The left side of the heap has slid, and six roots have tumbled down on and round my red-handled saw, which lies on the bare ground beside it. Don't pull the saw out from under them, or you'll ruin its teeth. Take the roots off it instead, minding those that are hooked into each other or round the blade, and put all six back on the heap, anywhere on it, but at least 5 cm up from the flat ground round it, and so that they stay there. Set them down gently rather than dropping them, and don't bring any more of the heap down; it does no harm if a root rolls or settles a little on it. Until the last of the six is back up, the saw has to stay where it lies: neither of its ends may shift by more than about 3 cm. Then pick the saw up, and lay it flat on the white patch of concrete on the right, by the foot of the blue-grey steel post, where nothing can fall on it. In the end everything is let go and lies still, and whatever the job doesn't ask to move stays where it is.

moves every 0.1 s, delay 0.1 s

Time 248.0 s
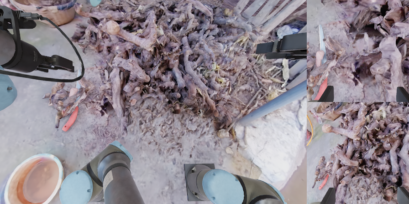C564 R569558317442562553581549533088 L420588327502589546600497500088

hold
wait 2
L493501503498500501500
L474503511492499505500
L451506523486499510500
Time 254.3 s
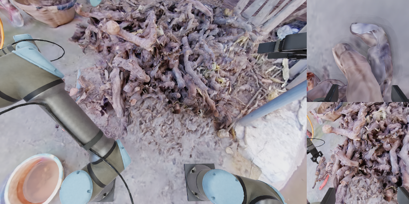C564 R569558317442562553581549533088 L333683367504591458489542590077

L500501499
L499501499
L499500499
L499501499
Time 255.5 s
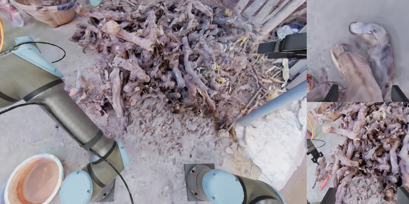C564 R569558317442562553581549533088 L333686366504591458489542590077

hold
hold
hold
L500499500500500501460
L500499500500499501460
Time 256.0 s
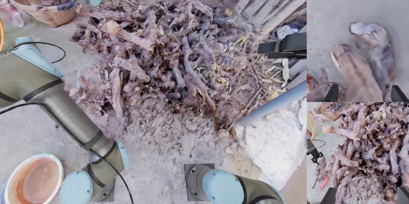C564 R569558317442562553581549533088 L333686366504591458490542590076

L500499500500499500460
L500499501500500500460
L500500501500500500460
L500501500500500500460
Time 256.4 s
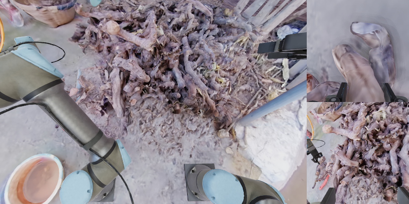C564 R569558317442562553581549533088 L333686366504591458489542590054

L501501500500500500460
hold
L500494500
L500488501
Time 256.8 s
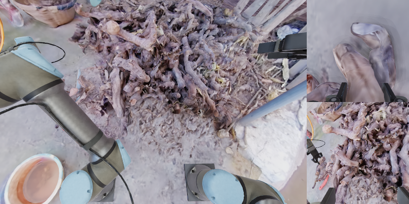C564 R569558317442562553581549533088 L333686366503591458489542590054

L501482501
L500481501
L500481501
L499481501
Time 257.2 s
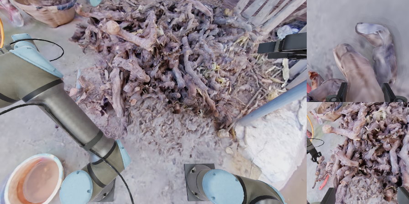C564 R569558317442562553581549533088 L333681366504590457489543590054

L499480501
L499482501
L499482501
L499482501
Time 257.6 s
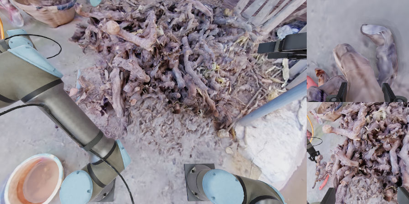C564 R569558317442562553581549533088 L333675366504590458489543590053

L500480501
L500480500
L500480500
L499481501
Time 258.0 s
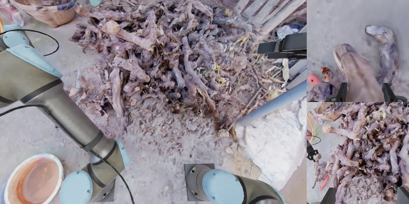C564 R569558317442562553581549533088 L333669366504590457489543590053

L499481501
L499481501
L500487500
L500493500
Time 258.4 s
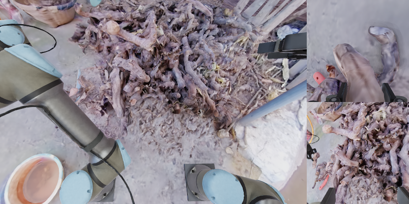C564 R569558317442562553581549533088 L333663366504590458489543590053

L500497500
L499497501
L499498501
L500498500
hold
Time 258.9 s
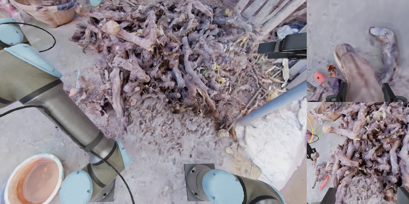C564 R569558317442562553581549533088 L333662366503591458489542590053

hold
hold
hold
L510492505501499501490
L540471514504498503490
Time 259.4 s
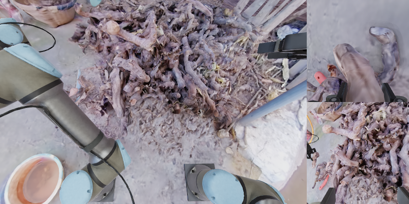C564 R569558317442562553581549533088 L334662366503591458489542590053

L584443523507495507490
L624420523510493509490
L588444514507495506490
L601442503509494505490
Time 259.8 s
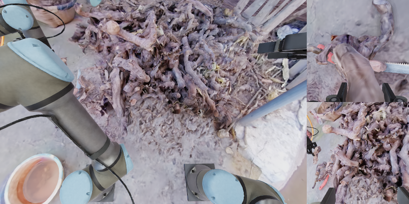C564 R569558317442562553581549533088 L364641373498594466480532592053

L621437490511493505490
L607444490510494504490
L596452479509494502490
L596458469509493501490
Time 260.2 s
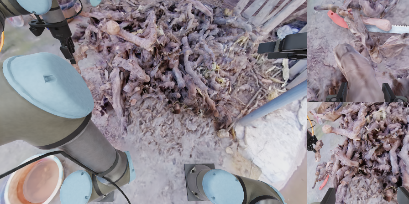C564 R569558317442562553581549533088 L401621371495597478471520594053

L612451458511493501490
L568472469507496500490
L528489486503498500490
L506498497
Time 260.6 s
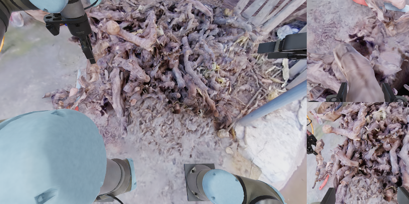C564 R569558317442562553581549533088 L433607359496599488465510593053

hold
hold
hold
L505500501499498499490
L517496503499492499490
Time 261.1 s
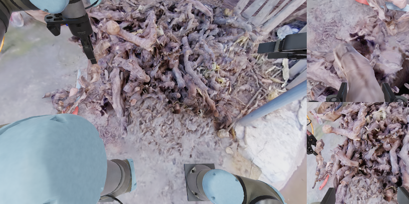C564 R569558317442562553581549533088 L433607359496599488464509593053

L533491506499485498490
L545488507499480498490
L548487506498478497490
L543489504498481498490
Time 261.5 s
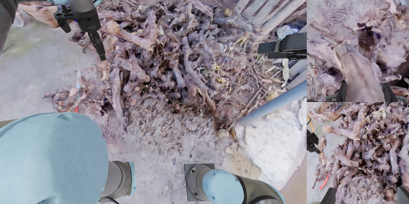C564 R569558317442562553581549533088 L446603360500599487447511584053

L529492502498487498490
L514497501499494499490
L503500500
hold
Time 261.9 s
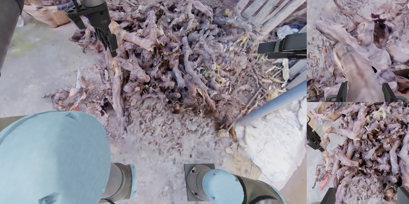C564 R569558317442562553581549533088 L455601361504599485435514575053

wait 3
L500507500
L500512500
L500515500
L501512500
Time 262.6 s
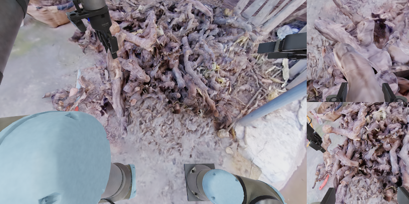C564 R569558317442562553581549533088 L455604361504599485435514575053

L501511499
L501509499
L500507499
L500506500
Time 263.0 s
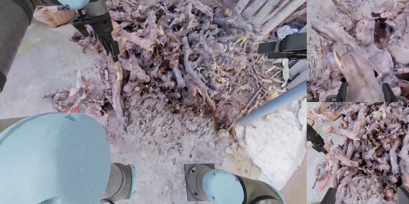C564 R569558317442562553581549533088 L455608361504599485435514575053

L500507500
L500507500
L500506500
L500505499
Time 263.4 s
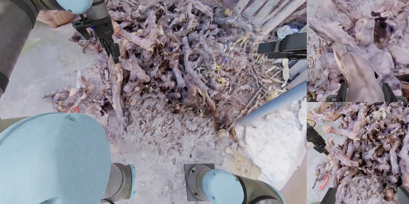C564 R569558317442562553581549533088 L455610361504599485435514575053

L500504499
L500504499
L500504500
L500504500
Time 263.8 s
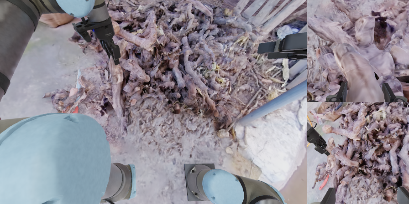C564 R569558317442562553581549533088 L455612361504599485435514575053

L500503500
L500502500
L500502500
L500502500
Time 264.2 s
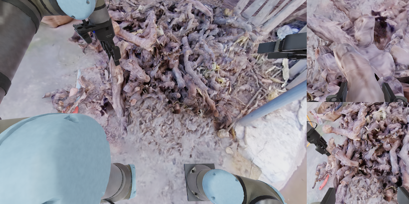C564 R569558317442562553581549533088 L455614361504599485435514575053

L500503500
L501503500
L501503500
L500503500
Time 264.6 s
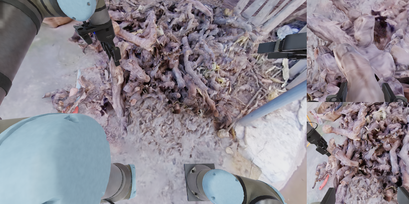C564 R569558317442562553581549533088 L455614361504599485435514575053

L500503499
L500503499
L500502500
L500501500
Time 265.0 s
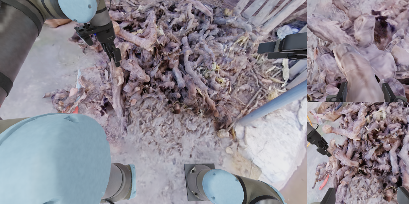C564 R569558317442562553581549533088 L455616361504599485435514575053

hold
hold
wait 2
L500500500501500500524
L500499500501500500524
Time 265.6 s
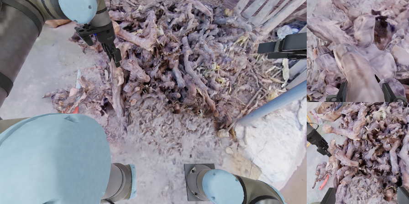C564 R569558317442562553581549533088 L455616361504599485435514575053

L500499500500500500524
L500499500500500500519
L499494501500500500507
L499489502
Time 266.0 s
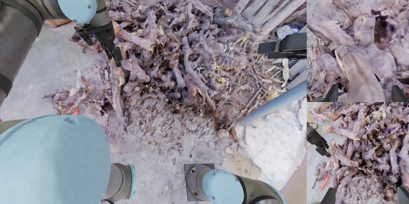C564 R569558317442562553581549533088 L455615361504599486435514575077

L499484503
L499485503
L499484503
L499485502
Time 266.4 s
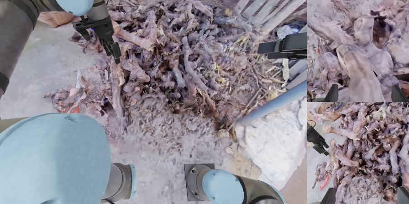C564 R569558317442562553581549533088 L455610362504599486435514575077

L500491501
L500497500
hold
hold
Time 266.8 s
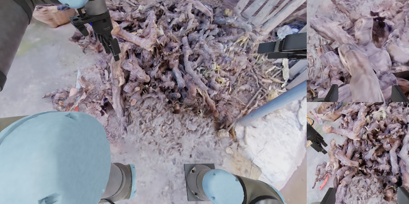C564 R569558317442562553581549533088 L455607362504599486435514575077

L499500500
L496500500500495501500
L492499499500490501500
L489499498501483502500
L486498496502479503500
L483498496502475504500
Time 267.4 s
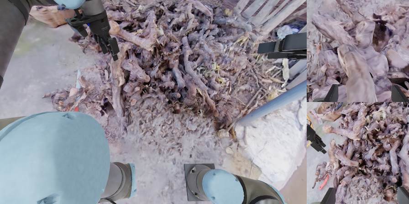C564 R569558317442562553581549533088 L452607362505599487425512565077

L480497495502472504500
L479497494502469504500
L479497493503467504500
L478498493503466504500
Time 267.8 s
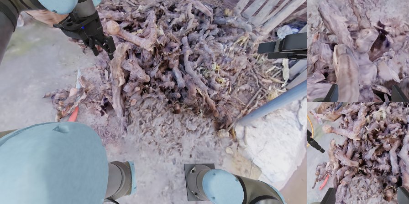C564 R569558317442562553581549533088 L445606360504600491406506533077

L478498493503466503500
L478498492503467503500
L480498492503468502500
L482499492503470502500
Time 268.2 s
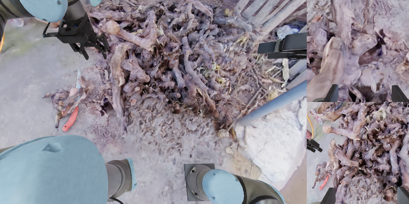C564 R569558317442562553581549533088 L436606357502600497401502486077

L483499493503472501500
L485499494503475501500
L488499495502480501500
L492499496502485501500
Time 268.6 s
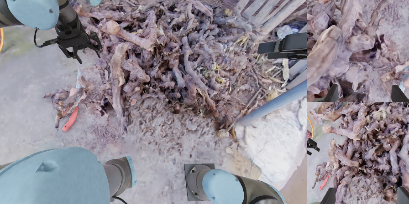C564 R569558317442562553581549533088 L431605355501600500411501455077

L495499497501491501500
L497499498501496500500
hold
hold
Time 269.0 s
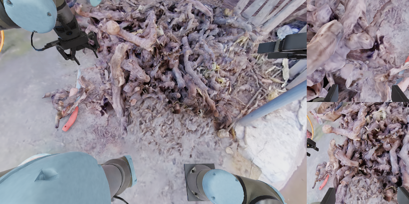C564 R569558317442562553581549533088 L429605354501600501415502448077

hold
hold
L491500500501502503500
L466498502503507509500
L437494501506513516500
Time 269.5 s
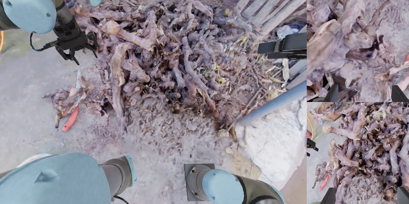C564 R569558317442562553581549533088 L427605355499600502414500449077

L419490498506516521500
L423488494504515521500
L446490494501510516500
L475495496500504508500
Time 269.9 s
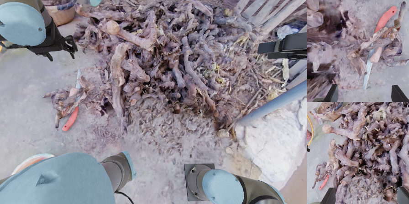C564 R569558317442562553581549533088 L401602354476596511408481465077

L494498499
hold
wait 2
L494506502499501500500
L478525505495504499500
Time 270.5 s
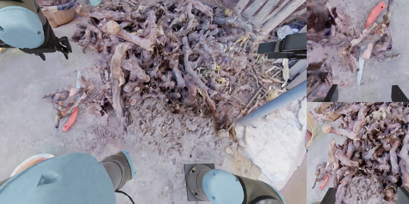C564 R569558317442562553581549533088 L397601353472595511408477467077

L455551509489508497500
L435577507484512494500
L424594501482514492500
L421604491483515489500
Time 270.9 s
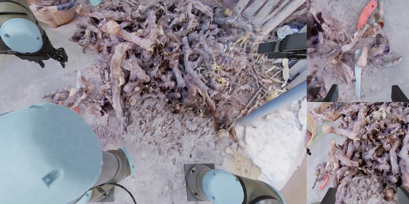C564 R569558317442562553581549533088 L379621356477597500405477481077

L426605481484515488500
L437597474487514487500
L454578474490511489500
L472551481494507492500
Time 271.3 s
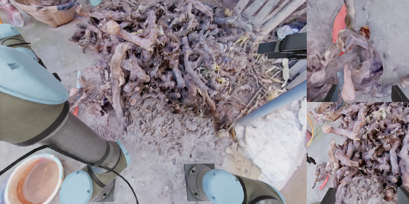C564 R569558317442562553581549533088 L354657349490598484401490502077

L488523491498503496500
L497507498
L500502500
hold
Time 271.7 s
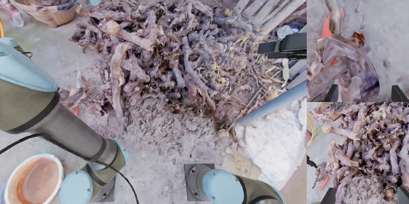C564 R569558317442562553581549533088 L349666346494598482400495507077

hold
L500506499499500500505
L500510498499500500505
L500513497500500500505
L500511498
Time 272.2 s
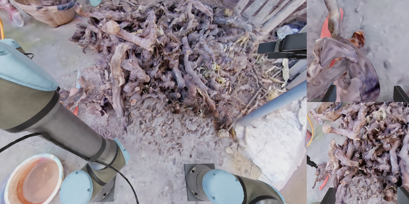C564 R569558317442562553581549533088 L348668345494598481400495507082

L500511498
L499509498
L500508498
L499506498
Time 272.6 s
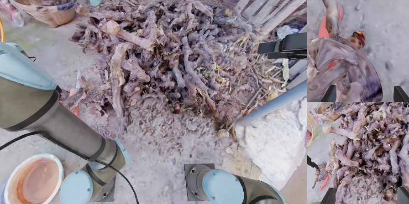C564 R569558317442562553581549533088 L348672345494598482400495507082

L500507499
L500507499
L500506499
L500505498
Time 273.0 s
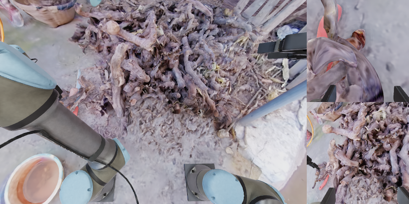C564 R569558317442562553581549533088 L348674344494598482400495507082

L500505498
L500505499
L500504499
L500504499499501500500
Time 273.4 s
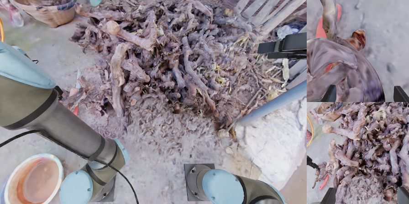C564 R569558317442562553581549533088 L348675344494598482400495507082

L500504499
L500504499
L500502500
L500503500
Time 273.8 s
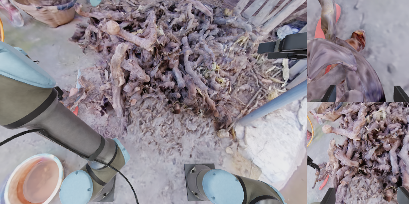C564 R569558317442562553581549533088 L348676344494598481400495508082

L500503500
L500504499
L500503499
L500504499
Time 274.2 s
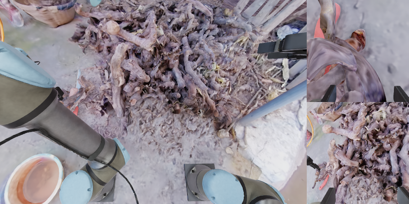C564 R569558317442562553581549533088 L348677343494598481400495508082

L500503499
L500503499
L500502499
hold
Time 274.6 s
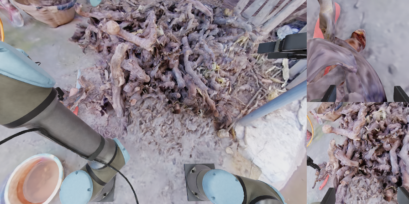C564 R569558317442562553581549533088 L348678343494598481400495508082

hold
hold
L500500500500500500460
L500500500500500500460
L500500500500500500460
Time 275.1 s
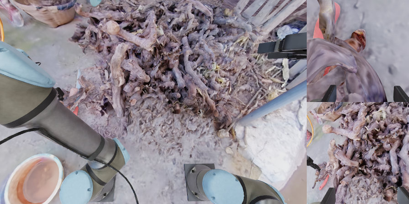C564 R569558317442562553581549533088 L348678343494598481400495508074

L500500500500500500460
L500499500500500500460
L500499500500500500460
L500499500500500500460
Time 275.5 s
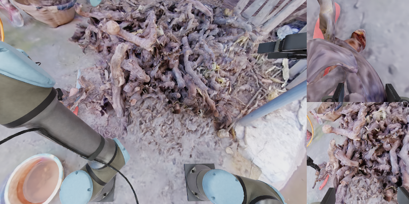C564 R569558317442562553581549533088 L348678343494598481400495508062

hold
L500493500
L500487500
L499482500
L499482501
